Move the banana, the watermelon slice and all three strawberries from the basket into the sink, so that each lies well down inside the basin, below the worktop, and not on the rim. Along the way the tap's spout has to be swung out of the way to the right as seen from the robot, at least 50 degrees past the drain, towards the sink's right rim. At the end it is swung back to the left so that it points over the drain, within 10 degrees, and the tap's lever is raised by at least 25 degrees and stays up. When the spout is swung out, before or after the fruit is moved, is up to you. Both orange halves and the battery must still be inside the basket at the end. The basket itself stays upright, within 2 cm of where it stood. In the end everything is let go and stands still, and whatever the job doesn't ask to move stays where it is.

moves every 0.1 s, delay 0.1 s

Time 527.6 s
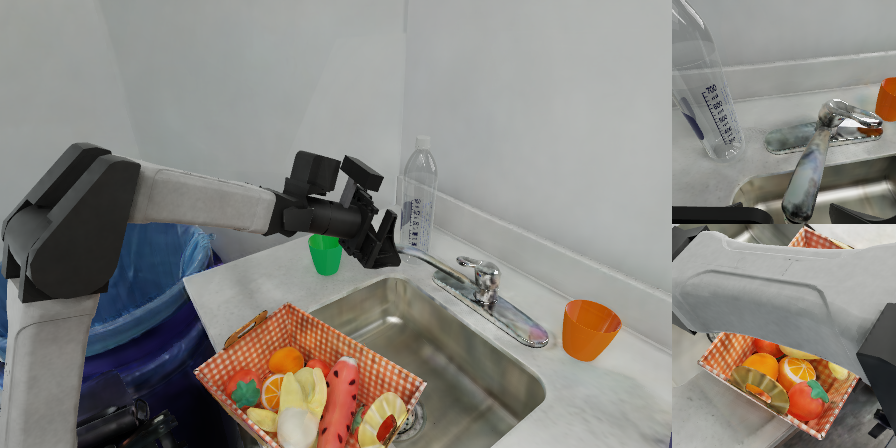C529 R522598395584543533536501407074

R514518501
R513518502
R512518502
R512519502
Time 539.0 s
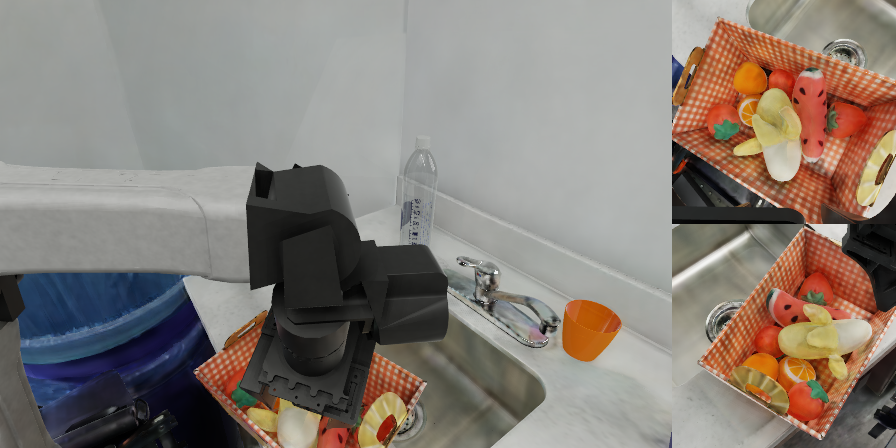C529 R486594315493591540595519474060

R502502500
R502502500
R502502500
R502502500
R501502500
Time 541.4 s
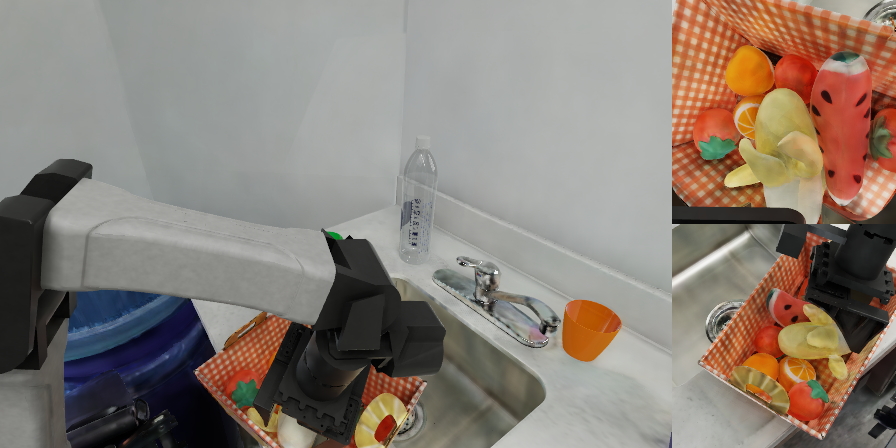C529 R481613321472590534589537474060

R503508504501502498500
R503509505501502498500
R503507505501502498500
R504504504501502498494
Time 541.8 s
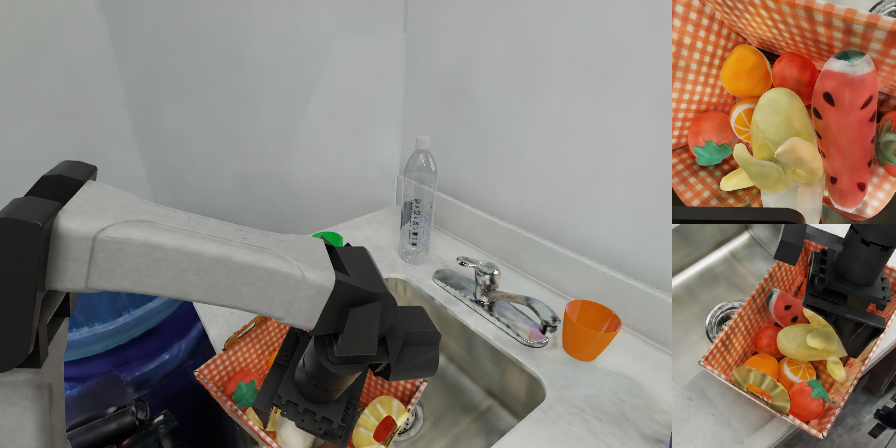C529 R480616322472590534589537474060

R504501503501502498494
R504500503501502498488
R501499503500502499488
R500498502500502500488
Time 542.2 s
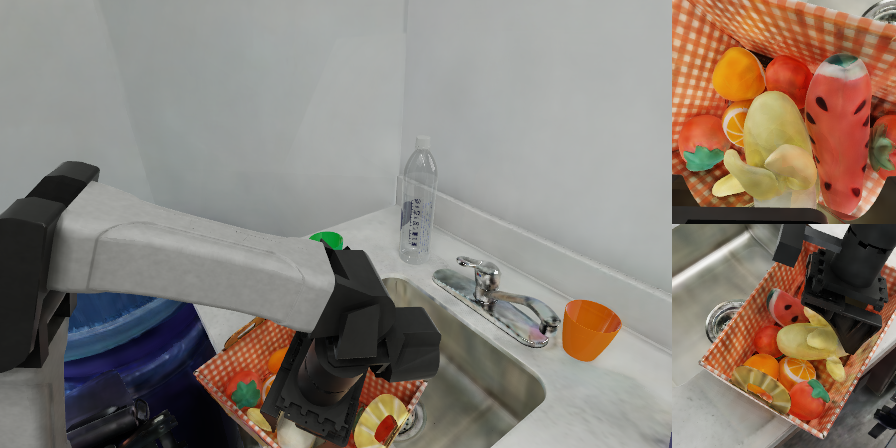C529 R481617322474591534590535474042

R500498502500501500488
R500498502500501500488
R500498502501501500488
R500498501501500499488
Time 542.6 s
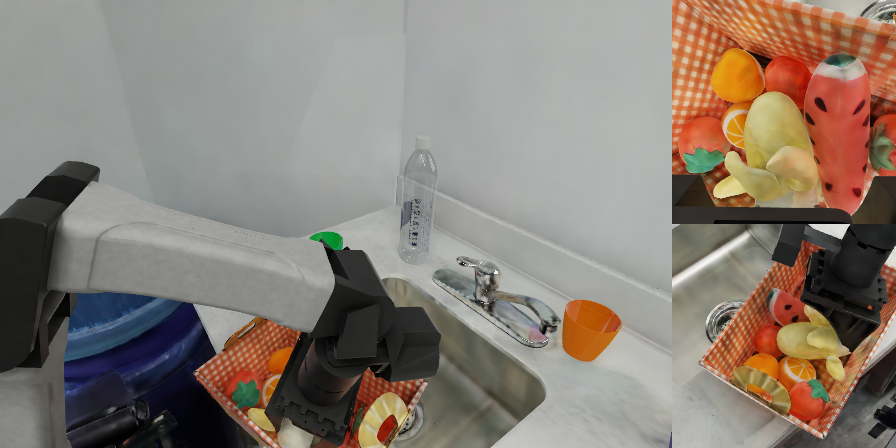C529 R481617322475591534589535472038

R501498501501500499494
R500498501501500499494
R500498501501500499494
R500498501501500499504
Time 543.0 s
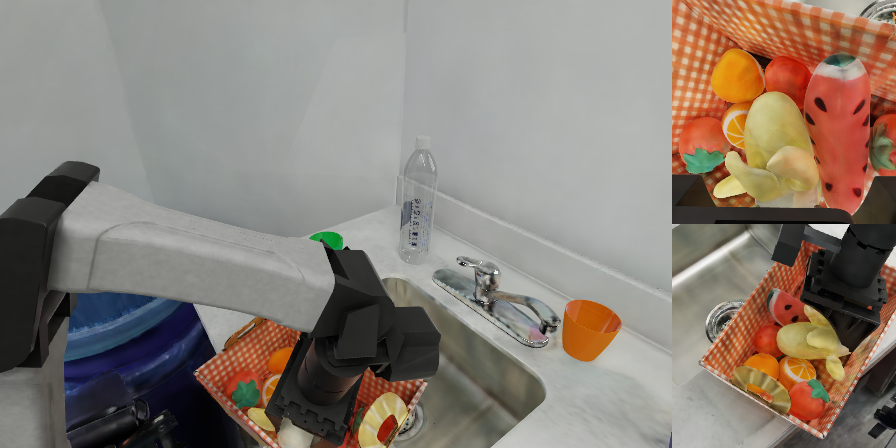C529 R481617322475591534589535472038

hold
hold
hold
hold
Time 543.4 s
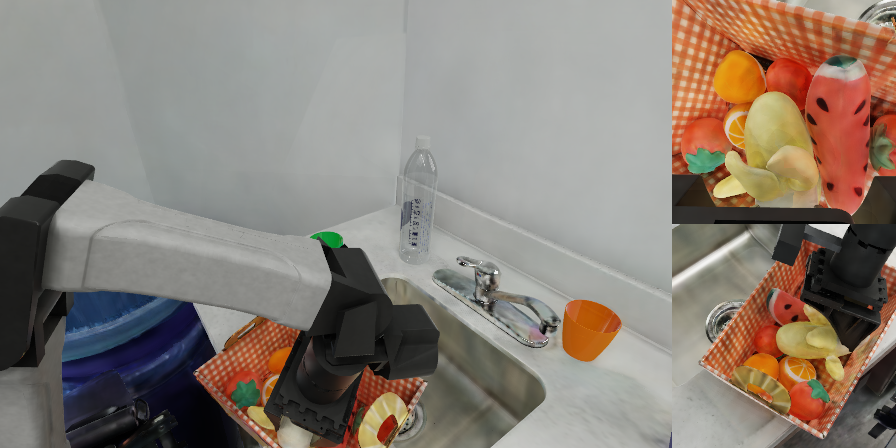C529 R481616322475590535590535473039

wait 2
R499489501
R498477502
R497462505
R497449508
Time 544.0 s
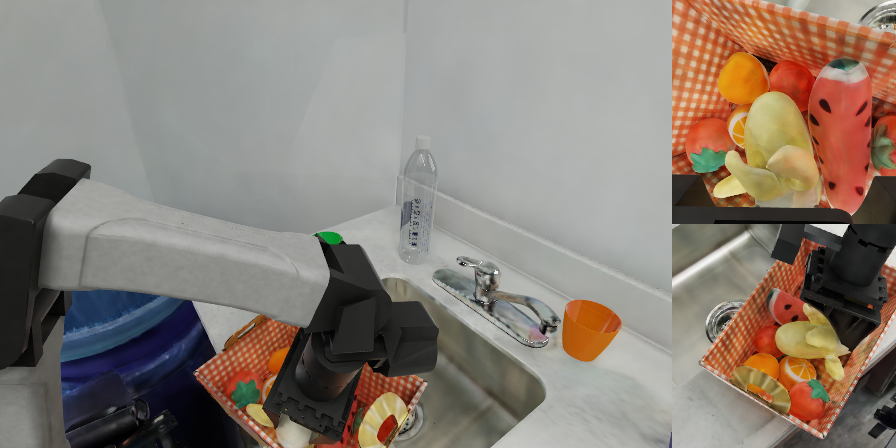C529 R481613323476591535590535473039

R498443521500502494500
R497443532500504491500
R500454538500506490500
R506465537499508491500
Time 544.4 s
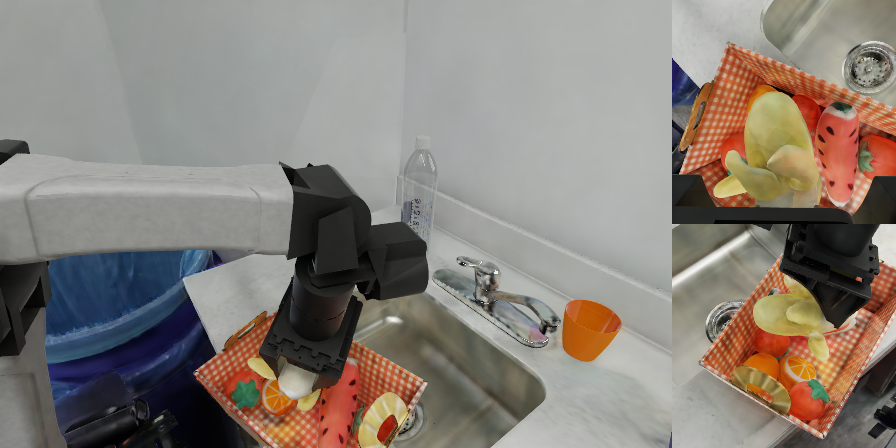C529 R482595333486592537594525475039

R513475534498510492500
R513486521497509495500
R520492522496509495500
R525498525495510496500
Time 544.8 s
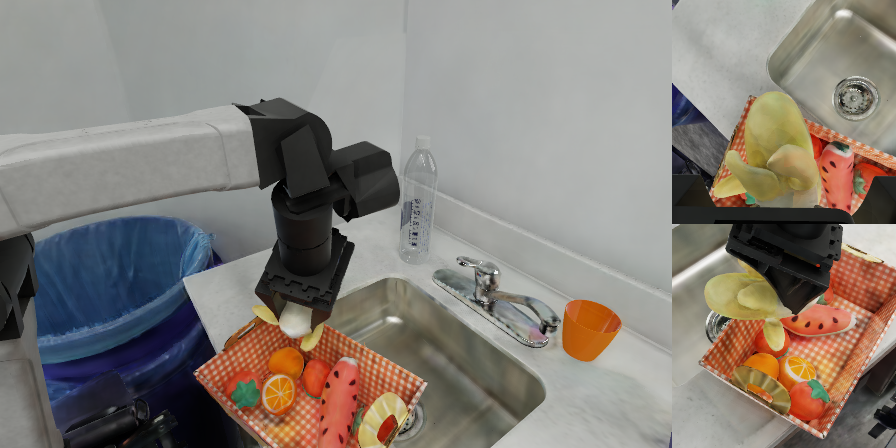C529 R483587343495592539594517470039

R531499532494510496500
R525502525495508497500
R525506524494509498500
R526510523493510499500
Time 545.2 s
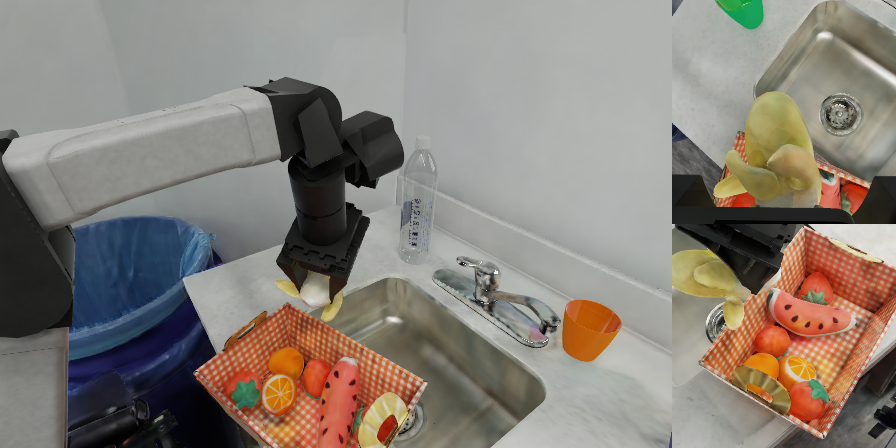C529 R490585353502593538593513465039

R531512529493511499500
R522514521493508500500
R516523517493509501500
R515530515492511501500
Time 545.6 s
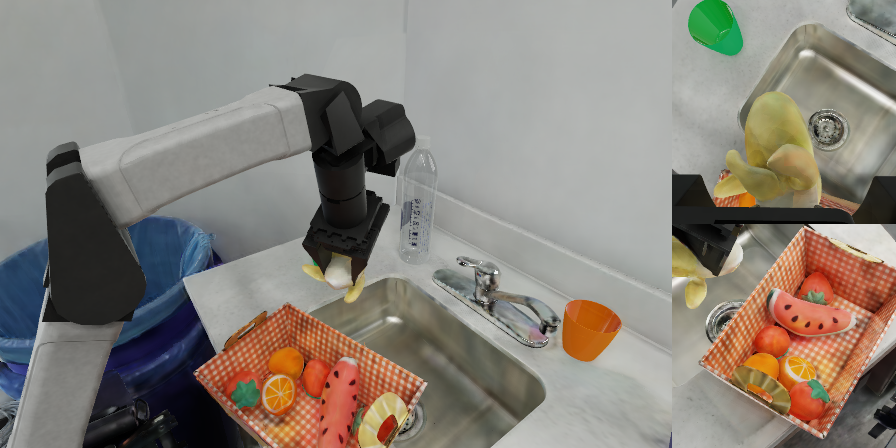C529 R497587362507593535590509458039

R521536521492512500500
R521531519494509499500
R520536517495509498500
R518538513496510497500
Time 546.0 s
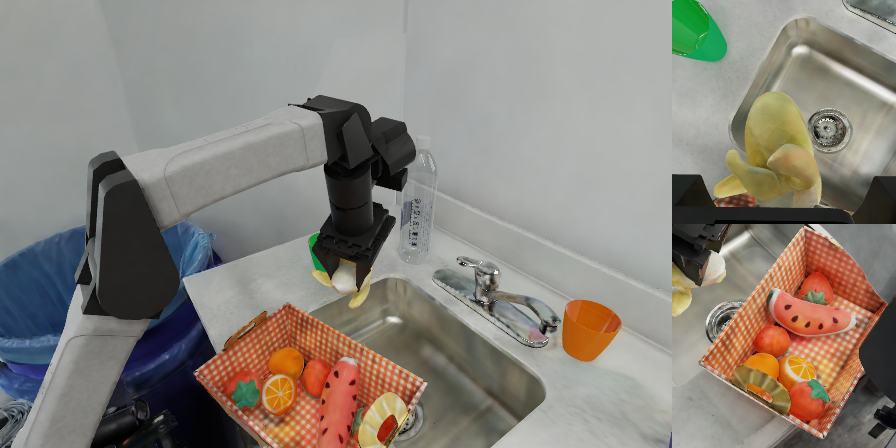C529 R500595368508595530587508452039

R518545514495511496500
R515539511495509497500
R515541512496509497500
R516547512496509497500
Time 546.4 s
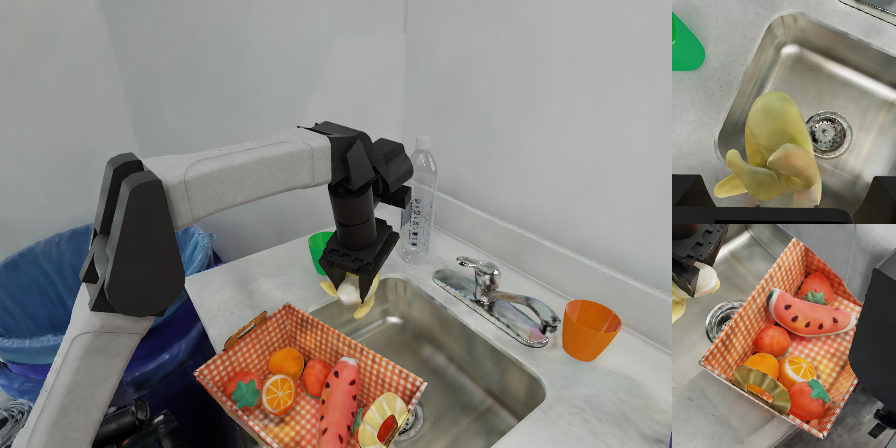C529 R502603372512595528583505445039

R516556511495510498500
R514547509495508498500
R513549510496509498500
R513549510496509497500
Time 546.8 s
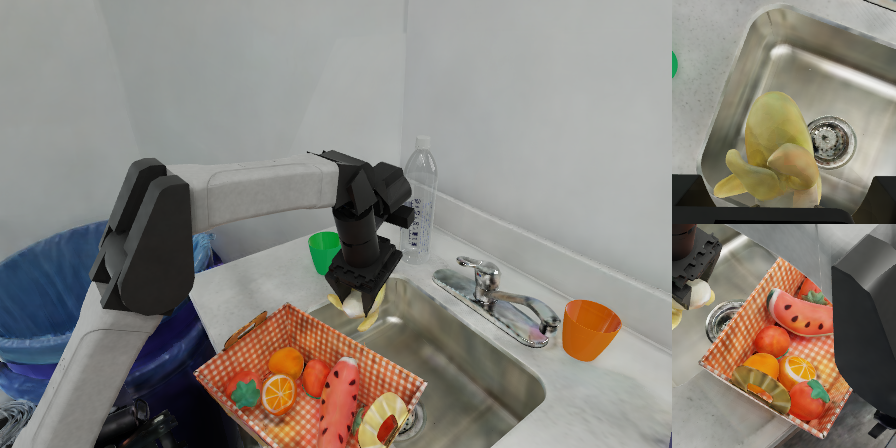C529 R504615375514596525580504440039

R513554511496510497500
R512547508496508498500
R510550507495508499500
R510551507495509498500
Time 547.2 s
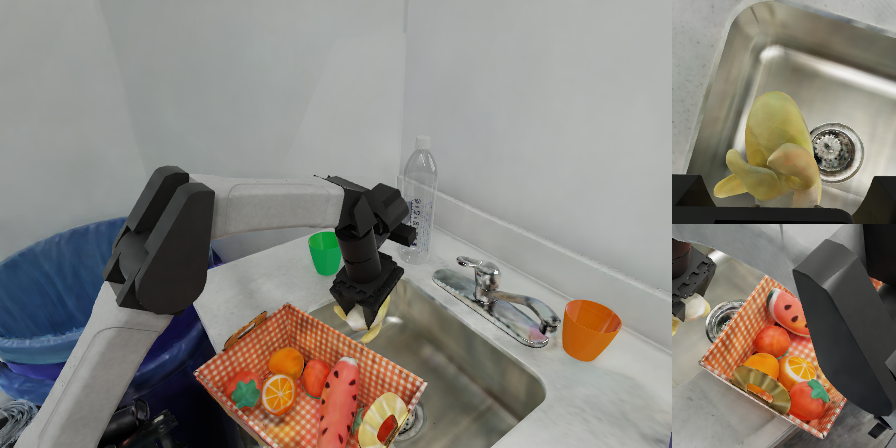C529 R506625378517596522575502434039

R511555508496510498500
R509561507495510498500
R508562506495509499500
R507552504495508498500
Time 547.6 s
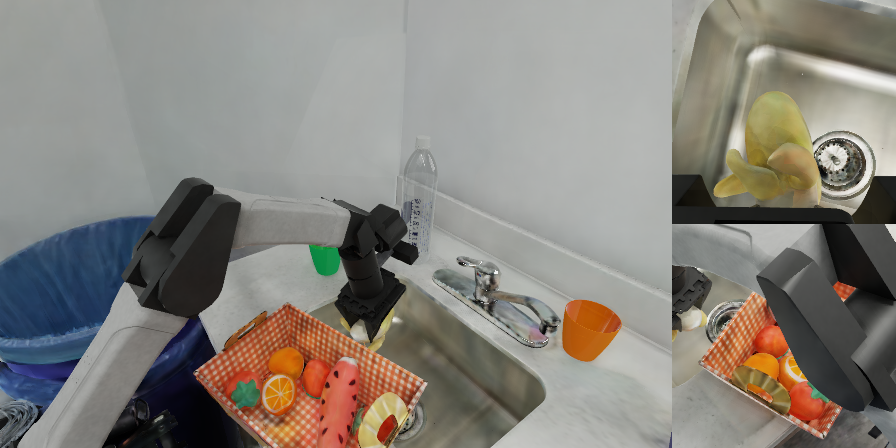C529 R508638381520596519570500429039

R507546503496507498500
R506539501497506498500
R506537501497505498500
R504534498496505499500
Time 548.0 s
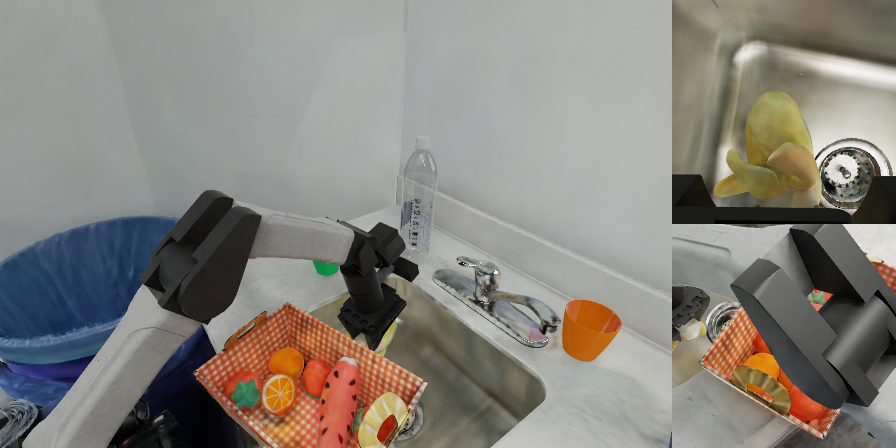C529 R509646383523596518567498426039

R502534496496504500500
R501531496496503500500
R501530496496502500500
R501530495495502500500
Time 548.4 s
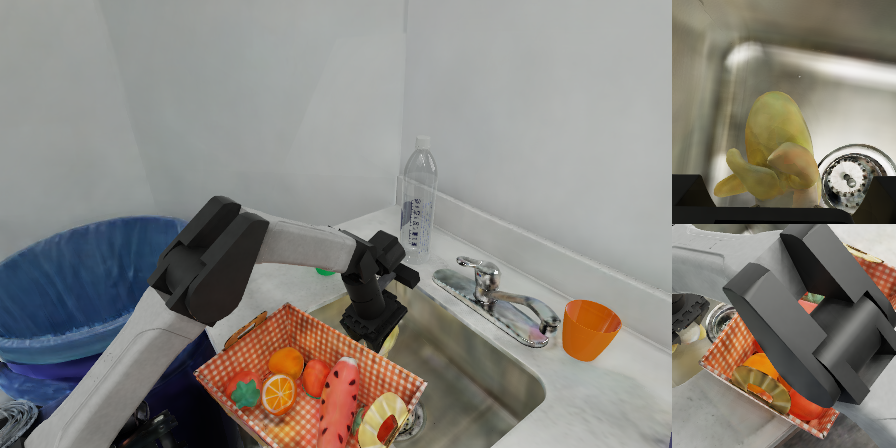C529 R510650384523596518566498425039

R500530494495502500500
R499530494495502501500
R499528494496502500500
R499525494496502500519
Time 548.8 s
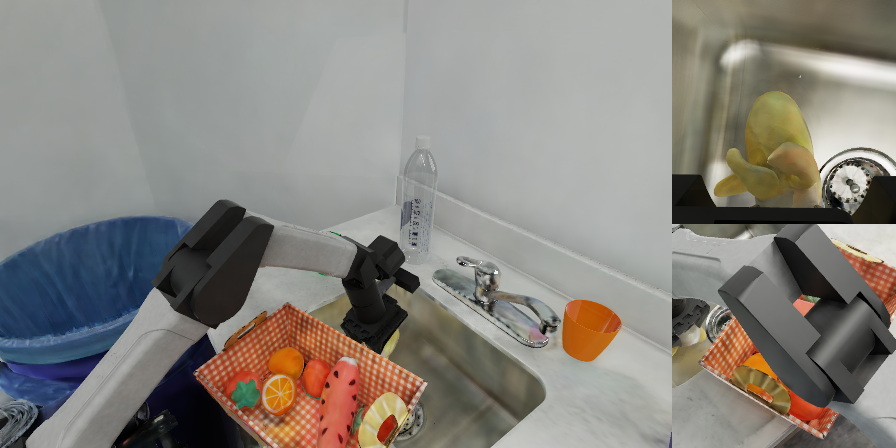C529 R510653384524595518565498424039

R499523494495502500519
R499520494495502501513
R499520494495502501500
R499520494496501501500
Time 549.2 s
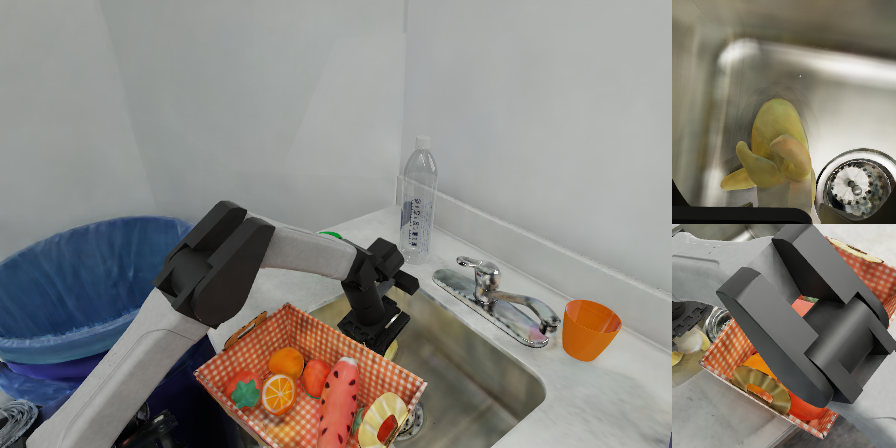C529 R510654384524595517565497424057

R500519494496501501500
R500515495496501501500
R501509497
R503500499
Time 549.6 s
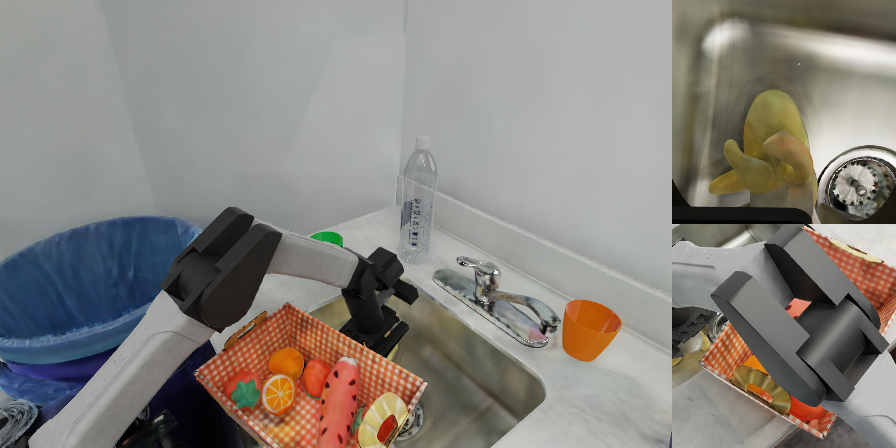C529 R509660383523596514565496424057

R502495500
R501496500
R500497499
R499497499
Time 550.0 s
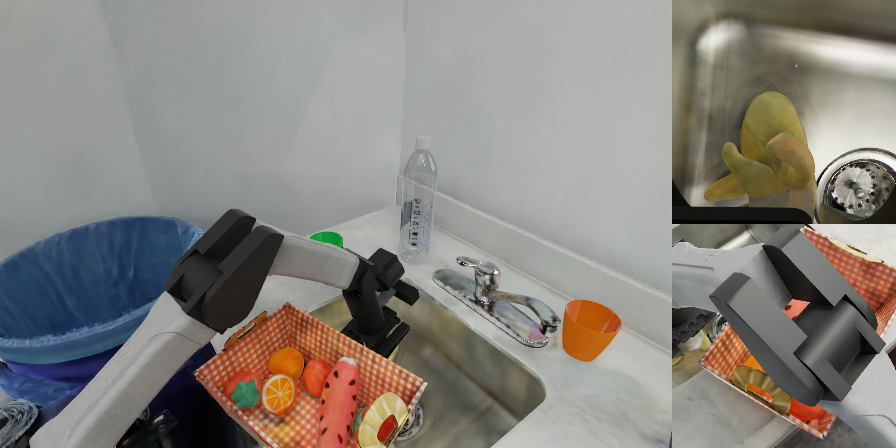C529 R510660383524596513564495424057

R499497500
R500497500
R500497501
R501497501
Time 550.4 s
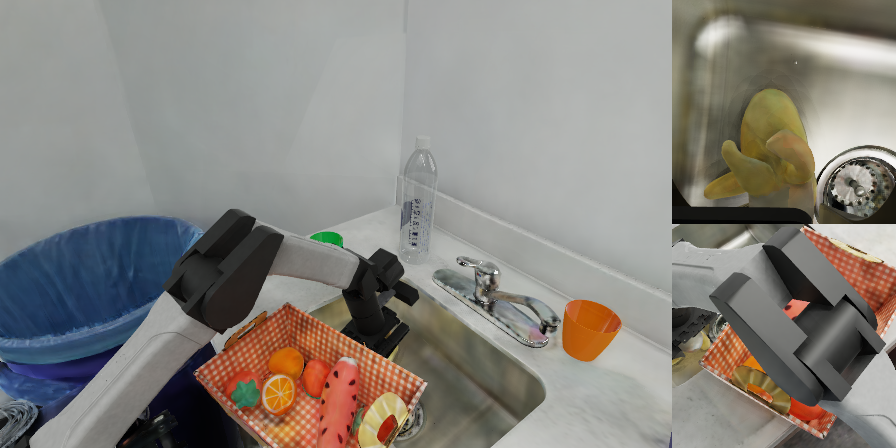C529 R510660382523597513564495424057

R501498501
R501498501
R501498501
R501498501
R501498501
R501498501
R501498501
R501498501
R501498501
R501498501
R500498502
R500498502
R501498501
R501498501
R501498501
R499480499
R497461496501498499500
R495440491500496499500
R493426487500494499500
R490425479498491501500
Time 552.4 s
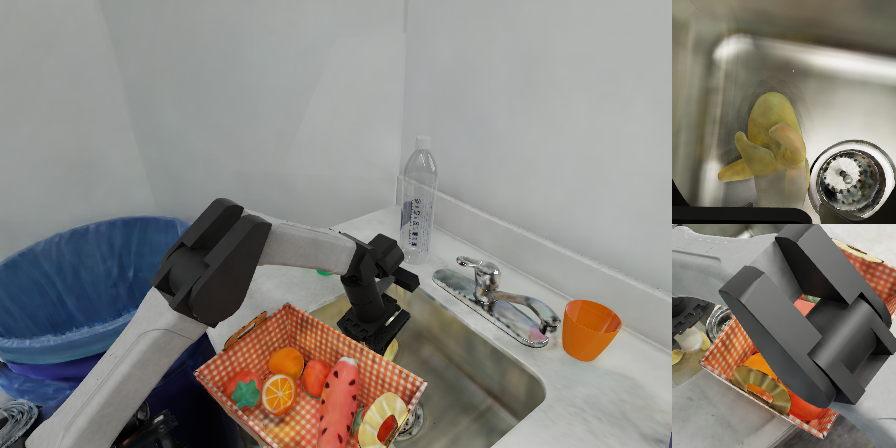C529 R510644383526595516565494424057

R487433473496489503500
R488439466494489504500
R490441462494489505500
R490439460494489505500
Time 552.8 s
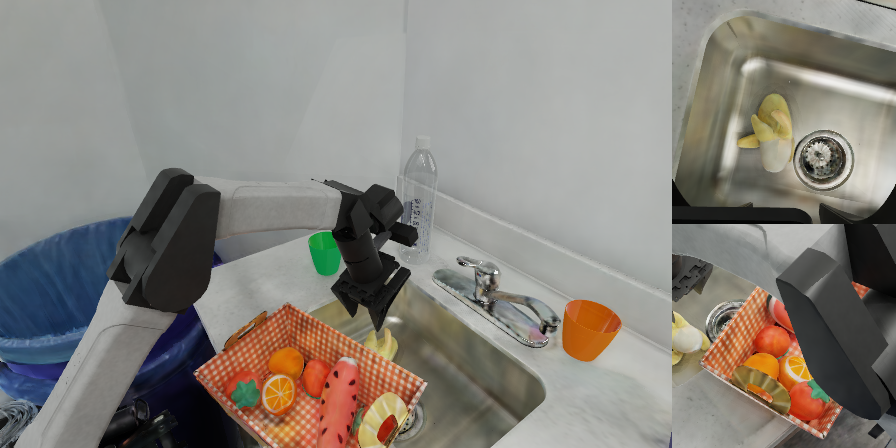C529 R509621377526595518572493431057

R490437460495488504500
R486439456494487504500
R481442452494485504500
R477460449493486505500
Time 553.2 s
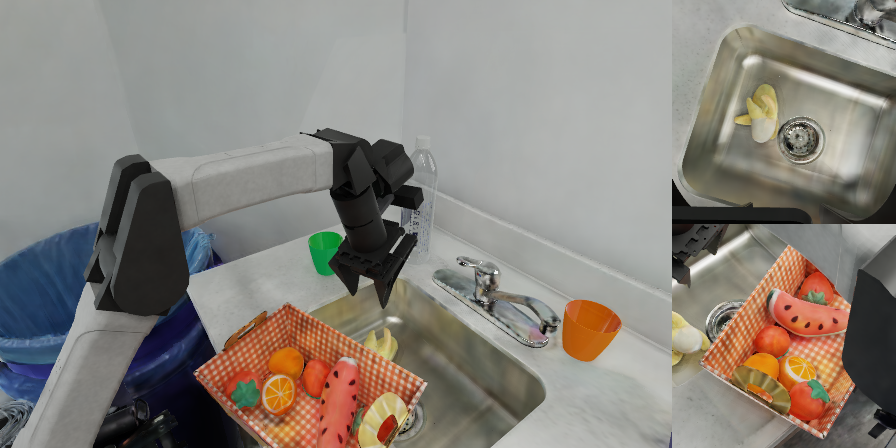C529 R509599367526595520578492438057

R475476448492487505500
R474490449492487505500
R479502462493490506500
R481508465494490505500
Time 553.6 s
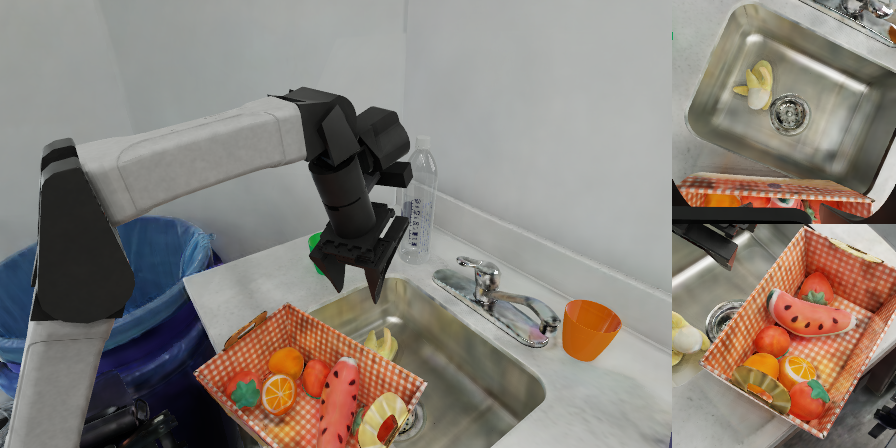C529 R502589352523596518583490446057

R482511464495490504500
R479512458495489503500
R487507467497491501500
R491506469498491499500
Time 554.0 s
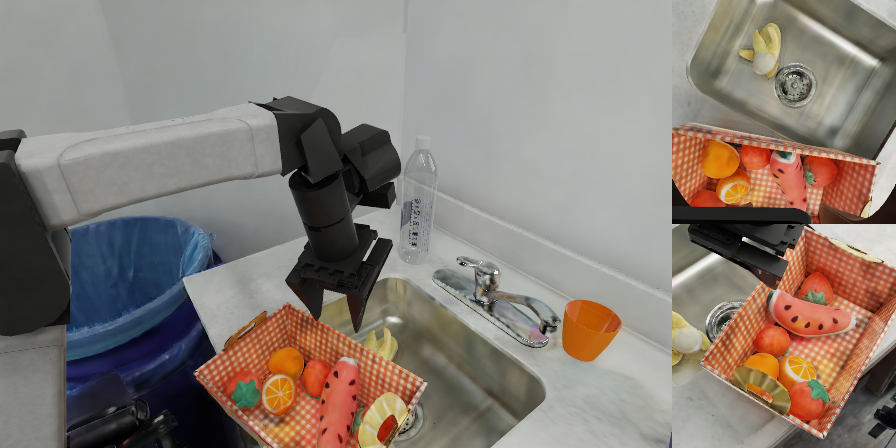C529 R495590340518597515587491452057

R492509469498490499500
R488514465497490500500
R490513469497491501500
R494511475498492500500
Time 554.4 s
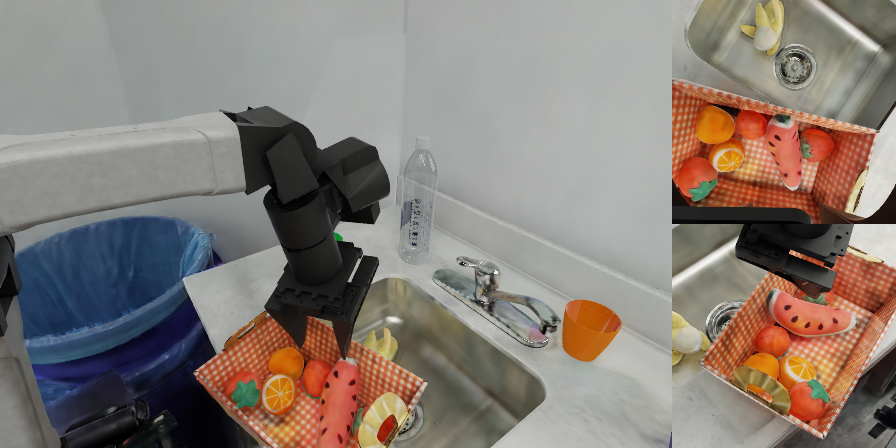C529 R491591330518597514590489458057

R497511480498492500500
R496513482498493500500
R496512484498494501500
R497511487499494501500
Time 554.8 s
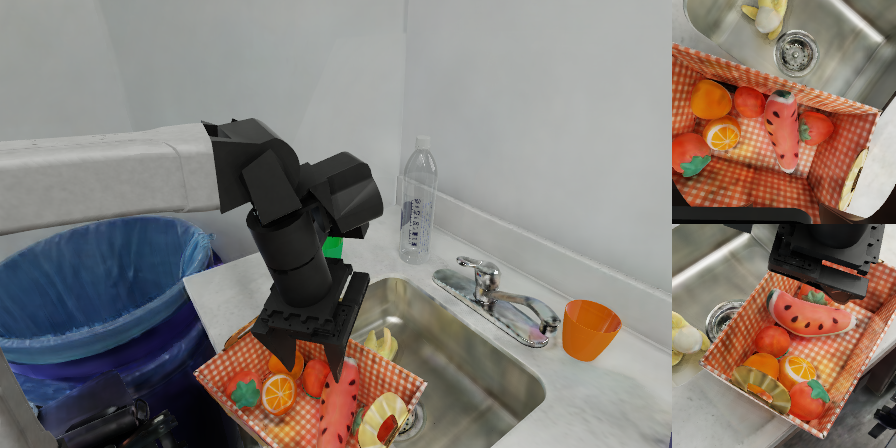C529 R489592324518597513592488463057

R498510489499495501500
R498511490499496501500
R497511491499496501500
R497510491499496501500
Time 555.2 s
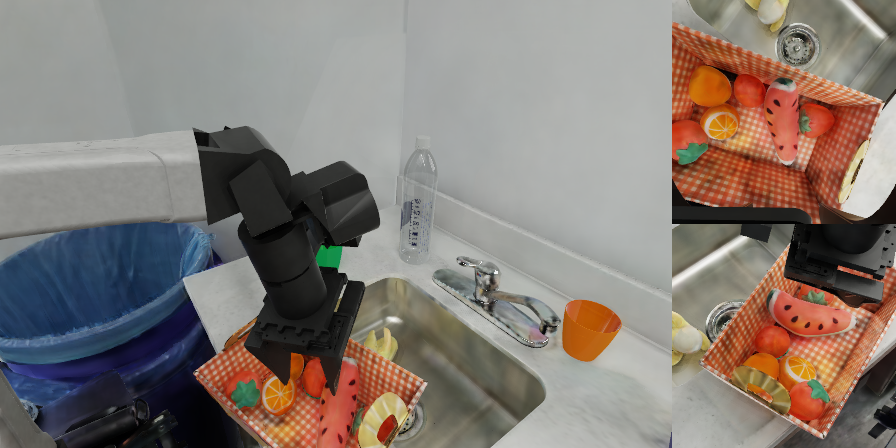C529 R488593321518597513593487466057

R497510491499497501500
R498509494
R499509496
R500509498
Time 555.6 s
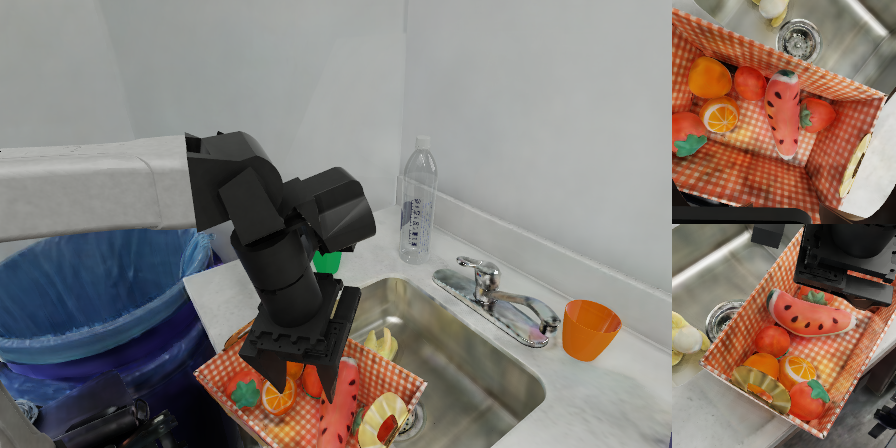C529 R487593320519597513593487467057

R500509498
R499509498
R499509498
R499508498
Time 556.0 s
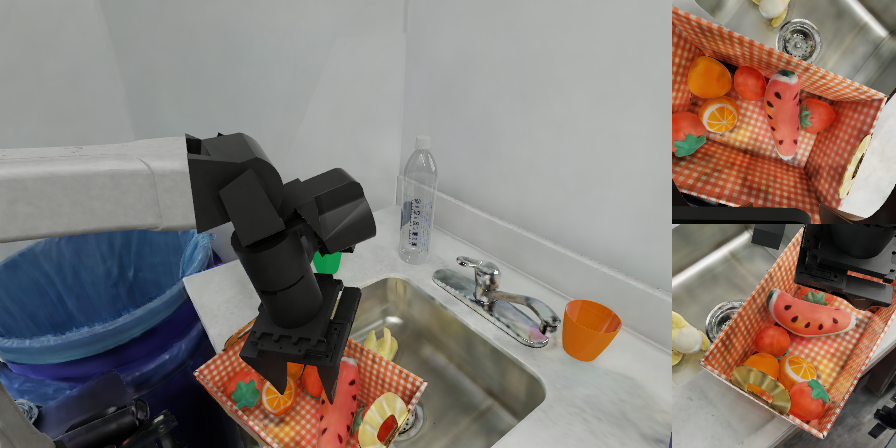C529 R487594319518597513594487468057

R500505499
R501503500
R501502500
hold
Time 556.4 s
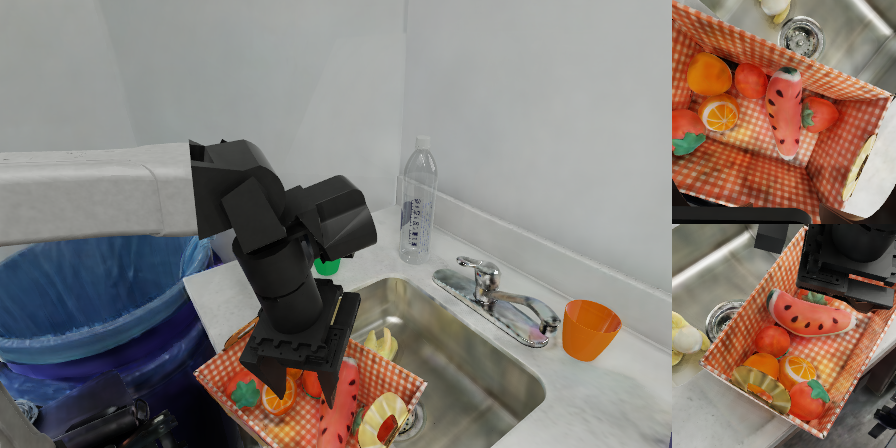C529 R487595319518598513594487468057

hold
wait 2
R501516501500500501500
R503531503501499502500
R503529503
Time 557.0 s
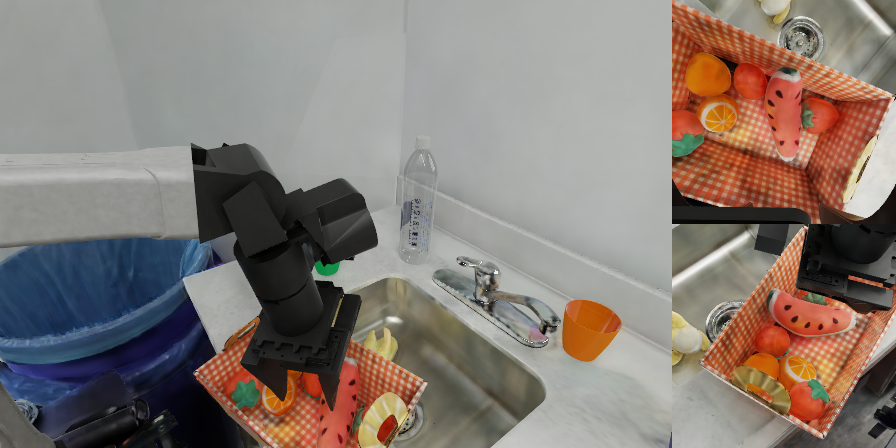C529 R487599319516598513594489468057

R508530505
R514532508501500497500
R514536509
R513538509
